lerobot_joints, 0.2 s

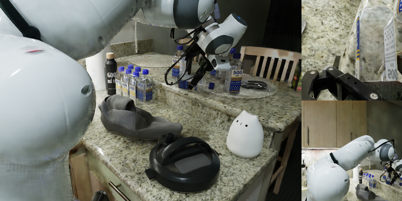R joints -4 59 7 -62 34 128 62, 816 112 156, 18 52 -83, 96 8 26, 89. Camera -95 -265 501, 76 51 -41, 56 -83 0
{"j1.pos": -3.6, "j2.pos": 58.6, "j3.pos": 6.9, "j4.pos": -62.2, "j5.pos": 33.7, "j6.pos": 127.6, "j7.pos": 62.4, "grip.pos": 100}

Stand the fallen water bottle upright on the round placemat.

{"j1.pos": -4.0, "j2.pos": 61.3, "j3.pos": 6.7, "j4.pos": -58.4, "j5.pos": 33.6, "j6.pos": 127.5, "j7.pos": 61.8, "grip.pos": 100}
